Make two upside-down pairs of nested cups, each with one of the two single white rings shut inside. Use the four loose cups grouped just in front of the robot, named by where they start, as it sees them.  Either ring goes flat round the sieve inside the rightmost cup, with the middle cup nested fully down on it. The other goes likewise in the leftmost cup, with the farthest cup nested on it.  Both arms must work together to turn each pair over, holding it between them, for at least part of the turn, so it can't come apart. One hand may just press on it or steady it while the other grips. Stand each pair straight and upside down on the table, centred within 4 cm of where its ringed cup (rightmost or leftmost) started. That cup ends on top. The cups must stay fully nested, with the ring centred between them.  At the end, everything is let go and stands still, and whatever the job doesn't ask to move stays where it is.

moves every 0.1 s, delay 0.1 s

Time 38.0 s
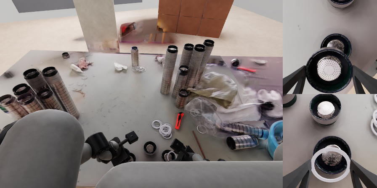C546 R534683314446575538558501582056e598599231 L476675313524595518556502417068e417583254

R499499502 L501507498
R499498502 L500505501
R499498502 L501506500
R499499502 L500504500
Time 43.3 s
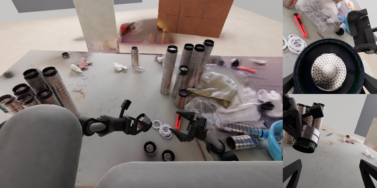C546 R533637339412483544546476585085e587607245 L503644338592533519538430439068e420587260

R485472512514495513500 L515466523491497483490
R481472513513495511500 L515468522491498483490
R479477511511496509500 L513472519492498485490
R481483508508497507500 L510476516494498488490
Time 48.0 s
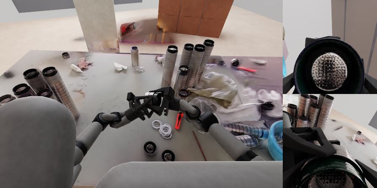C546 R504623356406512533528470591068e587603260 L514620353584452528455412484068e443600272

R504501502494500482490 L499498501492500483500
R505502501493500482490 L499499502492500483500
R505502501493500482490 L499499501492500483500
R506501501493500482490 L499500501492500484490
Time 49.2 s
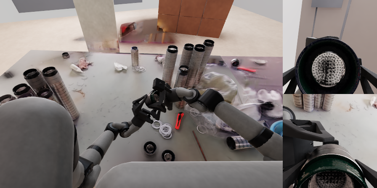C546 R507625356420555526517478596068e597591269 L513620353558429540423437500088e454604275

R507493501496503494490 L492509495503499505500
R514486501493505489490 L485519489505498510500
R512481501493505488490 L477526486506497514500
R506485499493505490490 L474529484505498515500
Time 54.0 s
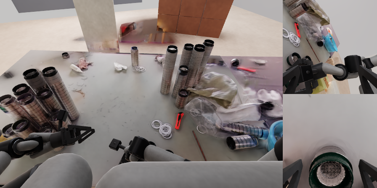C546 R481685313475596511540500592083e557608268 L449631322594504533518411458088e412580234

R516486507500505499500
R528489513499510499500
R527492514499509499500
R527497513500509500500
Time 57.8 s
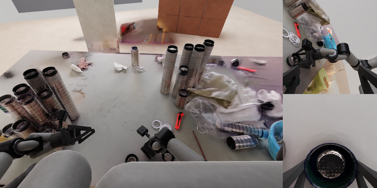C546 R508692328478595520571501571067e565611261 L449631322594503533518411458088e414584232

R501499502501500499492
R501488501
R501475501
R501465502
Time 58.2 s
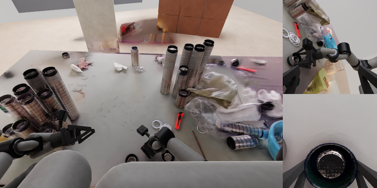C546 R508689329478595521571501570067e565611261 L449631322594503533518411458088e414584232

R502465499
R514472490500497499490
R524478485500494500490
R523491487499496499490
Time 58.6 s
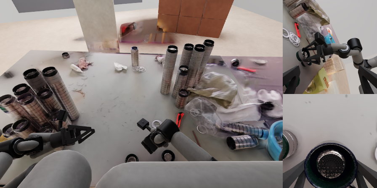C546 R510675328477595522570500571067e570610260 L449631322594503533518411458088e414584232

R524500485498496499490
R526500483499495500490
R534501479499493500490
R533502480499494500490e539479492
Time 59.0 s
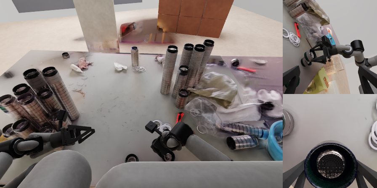C546 R520674323477595520565500576067e582606257 L449631322594503533518411458088e414584232

R529501483499495500490
R525500487500496499490
R520498492501497499490
R512499492
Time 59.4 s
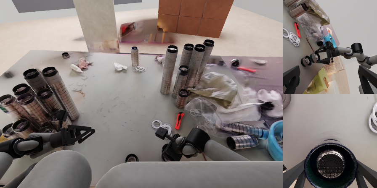C546 R531674317476595519560499580067e594599254 L449631322594503533518411458088e414584232

R507504493499498501490
R504508494
R504508496
R505508496
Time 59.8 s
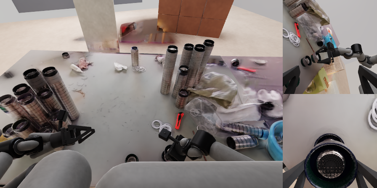C546 R533675316475595518558500581067e597597252 L449631322594503533518411458088e414584232

R505507496
R505508497499499499490
R505508496
R502504498
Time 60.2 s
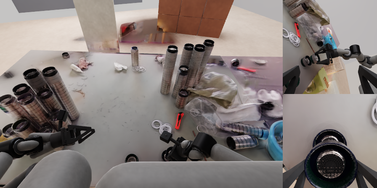C546 R535678314475595517559500581067e597597252 L449631322594503533518411458088e414584232

hold
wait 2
R491502503
R483505508
R484510509
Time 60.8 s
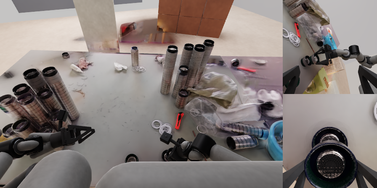C546 R534680314476596517558500582067e597597252 L449631322594503533518411458088e414584232

R488512509
R496514503
R497513498
R496507498500499502516
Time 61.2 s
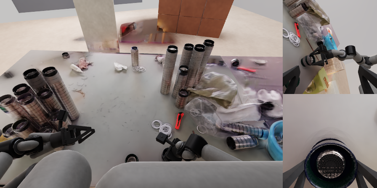C546 R532685317477596517558500581067e592600255 L449631322594503533518411458088e414584232

R496503499500500502516
R499501498499500500512
R500501498
hold
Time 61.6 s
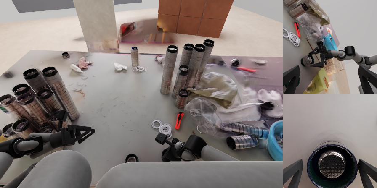C546 R530686317475595517558501582081e592601254 L449631322594503533518411458088e414584232

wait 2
R501505500504500506500
R502509501508501512500
R505513497509501514500
R505515494509500513500
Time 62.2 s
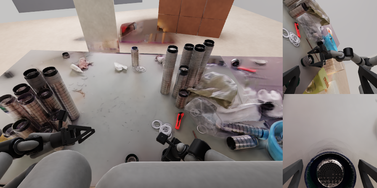C546 R529687319464590525557500582081e593601250 L449631322594503533518411458088e414584232

R501513495509500514500
R501512497509501515500
R502508497505501509469 Le503505499
R502504496500501503469 Le503505499
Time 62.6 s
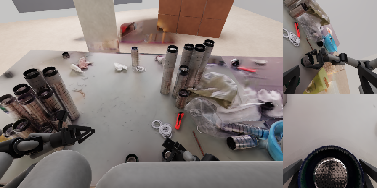C546 R529692318449578536557500582075e594601243 L449631322594504533518411458088e414584232

R500499500500500501481
R500498501500500501484
R500498501500500500484
R500498501500500500484
R499486502 L509500504507499501500
R498475501 L517501508513497502500
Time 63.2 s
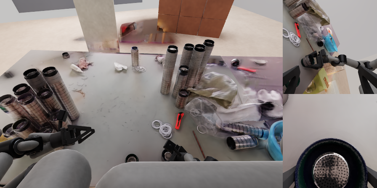C546 R529692317448577536557501582067e595601242 L450631323594503533518411457088e416586232

R498467506500501502490 L522500511518495501500
R500466510499501504490 L522501511518495501500
R500467514495502509490 L522500511519495501500
R499468519493502513490 L522499512519495501500
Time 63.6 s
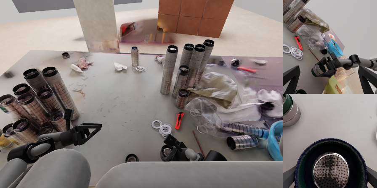C546 R527680318443575534558507581067e599597243 L458630327593496537522424438088e421592229

R495468520492502515490 L521499512519495501500
R491469519492502516490 L520500512518494501500e524522499
R492469519492502516490 L521499512519495501500e525522501
R495471520491502515490 L523498512519495500500
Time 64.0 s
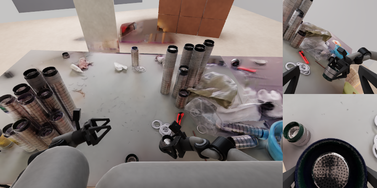C546 R525668325429565527556529577067e601595246 L467631331591488541527443422088e428599228

R493470520491502515490 L522498512519496500500
R493470521492502515490 L520500512519495500500
R492469521492502516490 L521500511519495500500
R492469521491503516490 L522499512518495500500
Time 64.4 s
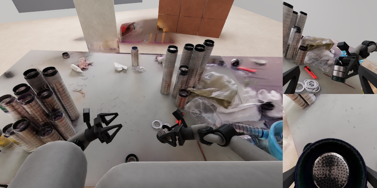C546 R522656331417551521549551571067e601595250 L476630335589477540532467411088e438606231

R492468521491503516490 L521499512518495501500
R491467520492502517490 L522499512519495501500
R492467520492502517490 L522498512519495501500
R492468520491502516490 L523498512519495500500
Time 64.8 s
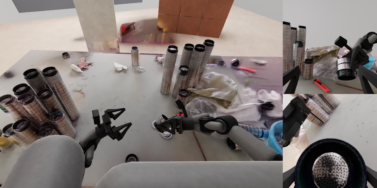C546 R519645338408533519537570561067e598597255 L485629339587468539538492408088e448612237

R491467521491502516490 L522496511519496500500
R491467521492502516490 L522496510518496500500
R495478514496502510490 L513497507511497500500e506500519
R496482511496501509490 L514496507508498500500e501498516
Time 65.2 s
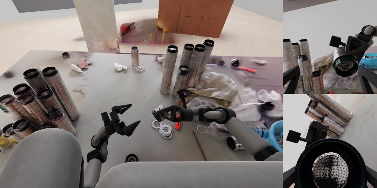C546 R516633345403515519523583551067e594599260 L493628342585460534543515411088e458615245

R496482510495501509490 L513496507508498501500
R495480513495501510490 L513496508508497501500
R496484510497501507490 L513496505505498500500
R497487508498501505490 L511497503504499500500e499497511
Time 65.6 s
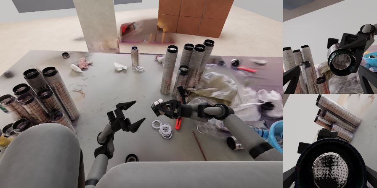C546 R514627349402505519514588545067e592600262 L498626345584457532545524414088e460615251

R499491506498501504490 L510498503504499500500e495497511
R499492507498501504490 L508497504504499500500
R499492507498501503490 L502497504503498500500
R499491506498501503490 L505498503503499500500
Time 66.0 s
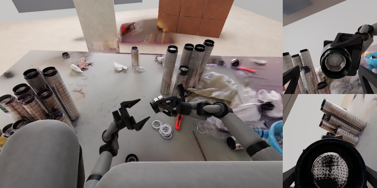C546 R513625350402500520509590542067e590600264 L502624345585456529545530416088e460614255

R499492507498501503490 L507498503503499500500
R499494507498501502490 L507497503504499500500e498497510
R499496505 L505498501e495497507
R500497504 L502500501
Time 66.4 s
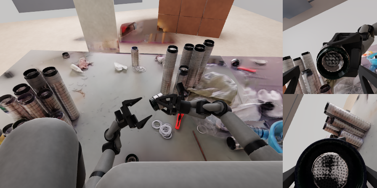C546 R513622352402496521505592540067e589601265 L505623346584454528546534418088e461614257

R501499503 L496502501
R501499503 L497502500
R501499503 L498502500
R501499503 L498502500
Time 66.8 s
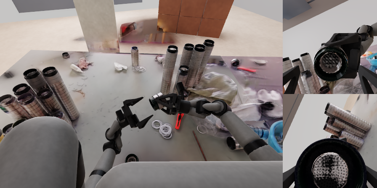C546 R513622352402496521505592540067e589601265 L505623346584454527545534418088e460613258

R500499502 L498501500
hold
hold
hold
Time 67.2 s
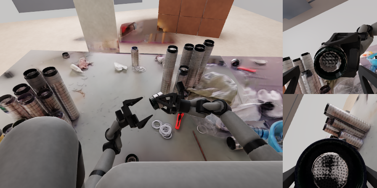C546 R513622352402496521505592540067e589601265 L505623347584454528546534418088e461613258

hold
L510498505499499499500
L519496510
L530495512
L536491514
L531490513500501499492
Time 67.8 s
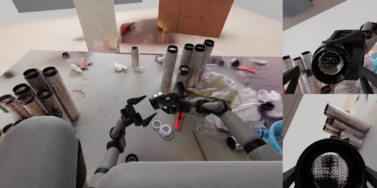C546 R513622352402496521505592540067e589601265 L511623350584454530548533419088e464613260

L524492511500501499492
L519495508500501500495
L518495507
L512496505500501500471
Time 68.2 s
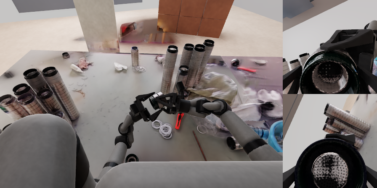C546 R513622352402496521505592540067e589601265 L519621354583454530548533419079e468613264

L507497502500501500471
L503498501500500499483
L503498501500500499484
L503499501500501500484
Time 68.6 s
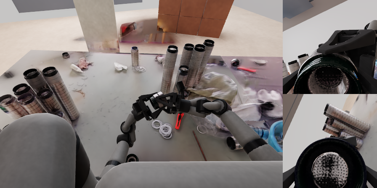C546 R513622353402497521506592540067e589601265 L521620354584454530547533418067e469613264

L503498501500501500484
R499500498497500508504 L502500500497500507490
R499500497493499515500 L502502500494500514490
R496499496492499519500 L499504499492500517490
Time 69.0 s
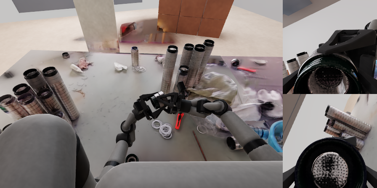C546 R514621353403492522501593538067e588601266 L522620355586460531545534417067e468613262

R495500495491499518490 L498507497491500517490
R496499495491499518490 L499506497491500517490
R496499496492498518504 L499507498491500517490
R496499497492499518500 L498507498492500517490
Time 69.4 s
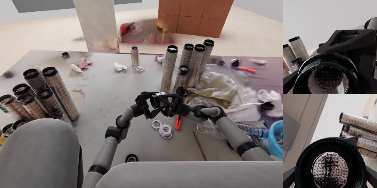C546 R514621353408471525478594527067e584603267 L522622355593486533536534413067e458613255

R496498497492498518490 L497506499492500517490
R497497497492499518490 L497504499492499517490
R497497497492499519504 L498504499492499517490
R497497498492499519500 L497503500493500517490e476489505
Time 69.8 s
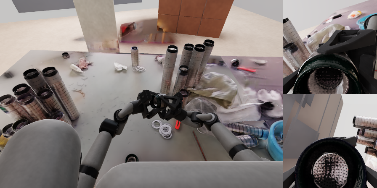C546 R514621353417453529456588517067e579605268 L522624354593512534529532410067e450611252

R497497498492499519490 L497505499492500517490e477487509
R496495498493499519490 L496502500493500517490
R497494499493499519504 L496501500493500518490
R498495499492499519500 L496502500493500518490
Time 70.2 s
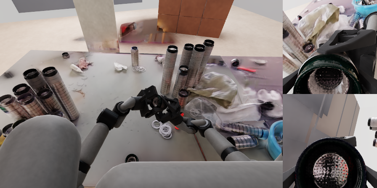C546 R514621353430438536436577507067e574606270 L521626354588537531521527406067e442607255

R498495499493499519490 L496501500493500517490
R497495499496499512521 L496500501496500511490
R496495499499499505522 L497498502499500504490
R496497498500499501516
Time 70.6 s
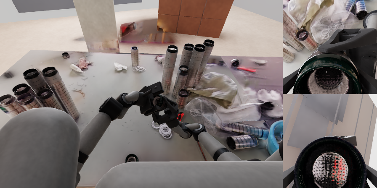C546 R514620353443429541423563502079e569607272 L520627354579555527516523404067e438603260

R498500498
R498500498
R498501498
R498502498
